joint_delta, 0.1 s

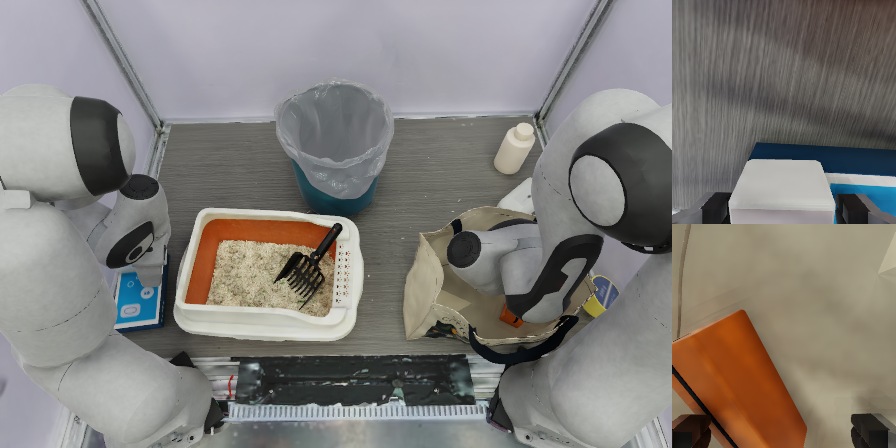R joints -16 10 -26 -169 -74 150 5, 226 -357 40, 4 -56 -83, 77 54 -33, 78. L joints 21 17 46 -162 41 175 98, 323 473 51, -4 27 -96, -98 -17 0, 56. Camera -123 15 956, 50 2 -86, -1 -100 -3

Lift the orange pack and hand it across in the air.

R488481507488533567441499 L500500500500500500500501
